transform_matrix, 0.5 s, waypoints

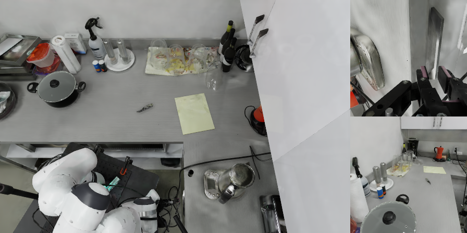R 93 -452 3, 48 -61 -64, -20 63 -75, 22. Camera -43 -504 1328, 42 16 -89, 35 -93 0
matrix: -0.857 -0.199 0.475 0.093 -0.483 0.631 -0.608 -0.452 -0.179 -0.750 -0.637 0.003; gripper: 0.022

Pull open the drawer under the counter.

matrix: -0.842 -0.236 0.485 0.090 -0.513 0.629 -0.584 -0.451 -0.167 -0.741 -0.651 -0.015; gripper: 0.021
